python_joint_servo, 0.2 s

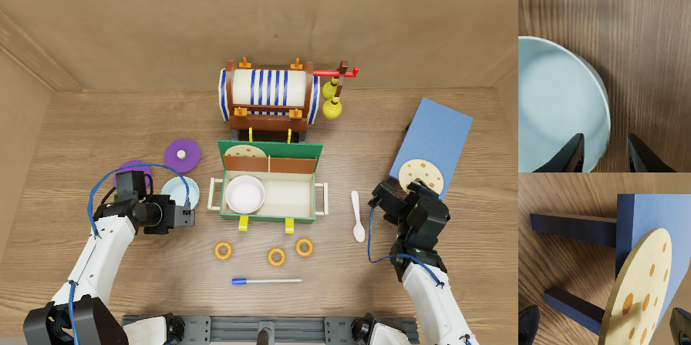R joints -18 77 30 12 9 -83, 345 -382 127, 73 -39 -56, 49 -28 83, 81. L joints 11 91 55 -42 11 101, 304 270 71, 21 -17 -96, -98 1 -21, 27. Camera 148 -5 869, 33 3 -94, 0 -100 -3
right.servo_j([-0.313, 1.335, 0.526, 0.205, 0.153, -1.455])
right.gripper.move(0.081)
left.servo_j([0.195, 1.582, 0.953, -0.730, 0.196, 1.766])
left.gripper.move(0.027)

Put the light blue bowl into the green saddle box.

right.servo_j([-0.309, 1.371, 0.376, 0.493, 0.169, -1.489])
right.gripper.move(0.066)
left.servo_j([0.170, 1.647, 0.902, -0.613, 0.190, 1.741])
